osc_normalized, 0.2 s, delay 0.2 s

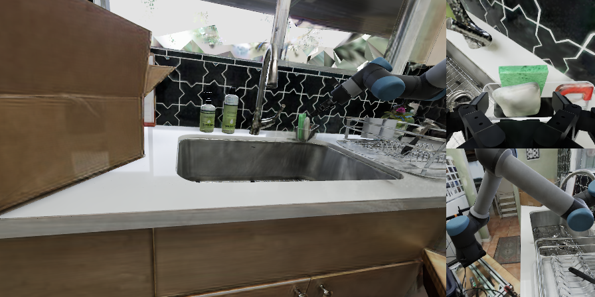R 583 -539 126, 65 -4 -75, -7 -100 0, 84. Camera 484 432 215, 48 -81 -33, -84 -54 10

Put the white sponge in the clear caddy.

[-0.018, -0.001, 0.042, 0.000, 0.000, 0.000, -0.99]
